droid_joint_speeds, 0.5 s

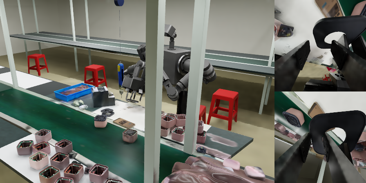R joints 155 -108 20 85 27 -92 22, 439 26 169, 55 32 -77, -78 52 -34, 24. L joints -140 -103 153 -101 -39 111 -144, 379 58 171, 17 -24 -95, 83 -48 27, 42. Camera 1340 1479 853, -53 -78 -34, -83 56 0

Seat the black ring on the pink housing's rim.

[0.00, 0.00, 0.00, 0.00, 0.00, 0.00, 0.00, 0.93, 0.02, 0.01, 0.00, 0.04, 0.01, -0.04, 0.03, 0.52]
